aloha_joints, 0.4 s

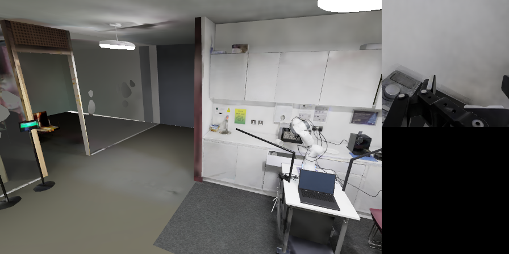R joints -47 -42 58 -145 33 128 -34, 446 77 133, 22 -15 -96, -36 91 -23, 88. Camera -2589 581 1160, 88 36 -30, 37 -93 0
[-0.814, -0.737, 1.005, -2.534, 0.575, 2.235, -0.600, 1.00]

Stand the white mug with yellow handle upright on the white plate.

[-0.753, -0.690, 1.007, -2.473, 0.631, 2.180, -0.590, 1.00]
